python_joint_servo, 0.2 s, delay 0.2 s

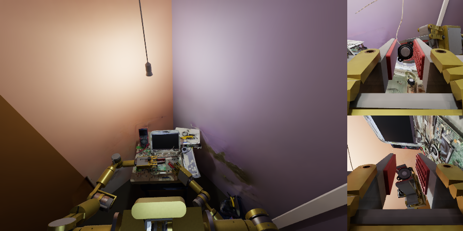R joints -111 98 -133 109 -8 -15 -80, 499 -29 117, 76 64 -11, -33 23 -91, 26. L joints -119 -90 110 -50 -106 73 93, 511 27 132, 3 -100 4, -98 -2 19, 21. Camera -82 -40 1237, 70 -2 -71, -4 -100 -1
right.servo_j([-1.935, 1.713, -2.329, 1.905, -0.131, -0.268, -1.391])
right.gripper.move(0.026)
left.servo_j([-2.083, -1.575, 1.927, -0.865, -1.856, 1.280, 1.621])
left.gripper.move(0.021)

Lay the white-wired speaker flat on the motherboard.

right.servo_j([-1.943, 1.694, -2.327, 1.924, -0.125, -0.268, -1.387])
right.gripper.move(0.033)
left.gripper.move(0.016)
